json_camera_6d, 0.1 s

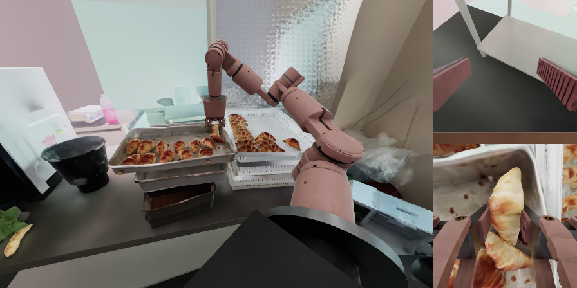R -6 -59 711, 0 63 78, 100 -1 1, 30. L -729 633 389, -53 35 77, 69 -34 64, 81. Base. Head -44 29. Camera 567, 0 -87 -48
{"right": {"position": [-0.006, -0.059, 0.711], "rotation": [-0.014, -0.779, 0.627, 1.000, -0.012, 0.007], "gripper": 0.030}, "left": {"position": [-0.729, 0.633, 0.389], "rotation": [-0.485, -0.872, 0.066, 0.693, -0.337, 0.637], "gripper": 0.081}, "base": [0.000, 0.000, 0.000], "head": [-0.771, 0.498]}

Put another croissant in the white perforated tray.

{"right": {"position": [-0.006, -0.068, 0.707], "rotation": [-0.015, -0.779, 0.627, 1.000, -0.013, 0.008], "gripper": 0.029}, "left": {"position": [-0.729, 0.632, 0.389], "rotation": [-0.486, -0.872, 0.065, 0.693, -0.339, 0.636], "gripper": 0.081}, "base": [0.000, 0.000, 0.000], "head": [-0.769, 0.497]}
